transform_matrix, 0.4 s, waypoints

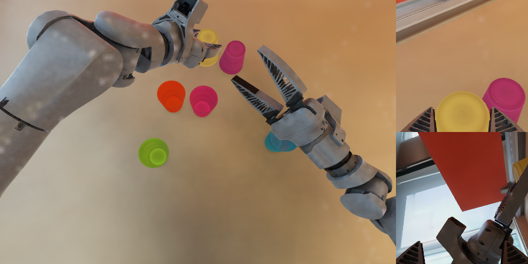R 514 -66 238, 73 67 14, -10 31 -95, 85. L 665 2 114, 54 -46 -71, -64 -77 1, 61. Camera 298 61 626, 23 -5 -97, -4 -100 4
right matrix: 0.677 -0.100 0.729 0.514 -0.674 0.311 0.670 -0.066 -0.294 -0.945 0.143 0.238; gripper: 0.085
left matrix: 0.544 -0.643 0.539 0.665 -0.452 -0.765 -0.458 0.002 0.708 0.006 -0.707 0.114; gripper: 0.061

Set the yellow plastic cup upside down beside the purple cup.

right matrix: 0.677 -0.100 0.729 0.514 -0.674 0.312 0.669 -0.066 -0.294 -0.945 0.144 0.238
left matrix: 0.540 -0.644 0.541 0.666 -0.453 -0.765 -0.458 0.001 0.709 0.003 -0.705 0.066; gripper: 0.055
